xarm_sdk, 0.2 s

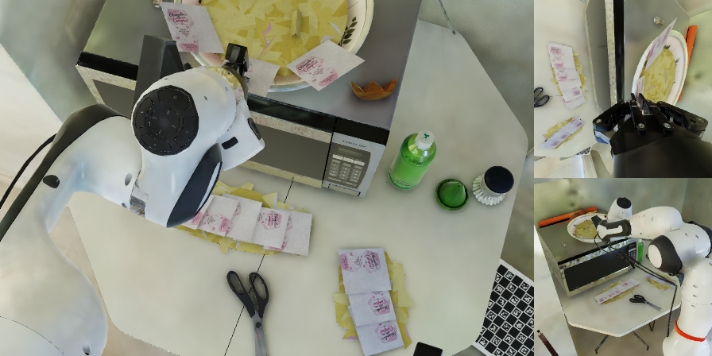R 768 13 386, 58 7 -81, 81 8 59, 15. Camera 372 -212 1218, 31 14 -94, 38 -92 -2
arm.set_servo_cartesian([767.8, 12.5, 386.5, 144.2, -0.6, 96.1])
arm.set_gripper_position(142)

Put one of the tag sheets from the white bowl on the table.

arm.set_servo_cartesian([774.3, 12.5, 398.2, 144.3, -0.7, 96.1])
arm.set_gripper_position(1)
